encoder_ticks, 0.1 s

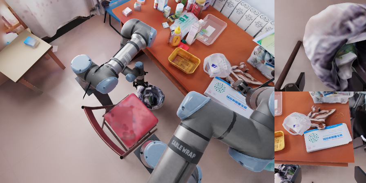R joints -72 -52 -112 -77 83 15, 371 -362 1219, 50 3 -87, 1 -100 -3, 88. L joints -77 -184 -108 7 75 -25, 345 181 289, -18 -31 -93, 65 -75 12, 79. Camera -61 -237 1779, 23 27 -94, 76 -65 0
1231,1453,775,1178,2988,2223,88,1177,-50,820,2131,2902,1763,79

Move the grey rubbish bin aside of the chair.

1231,1453,775,1178,2988,2223,88,1168,-88,837,2158,2896,1738,77
